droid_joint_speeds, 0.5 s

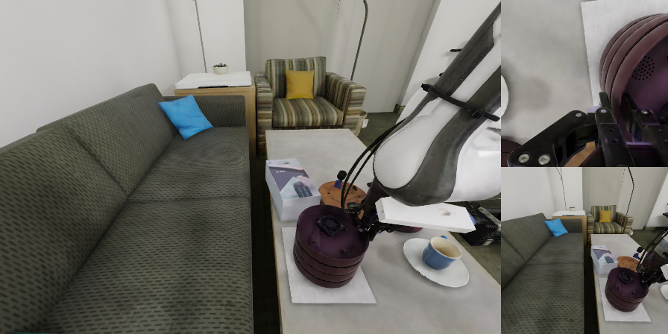R joints 17 62 0 -108 22 175 14, 530 150 127, 2 6 -100, 34 94 7, 18. Camera 264 472 547, 82 -13 -55, -17 -98 -3

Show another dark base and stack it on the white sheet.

[0.01, -0.14, -0.02, -0.11, 0.00, -0.04, 0.01, 0.80]
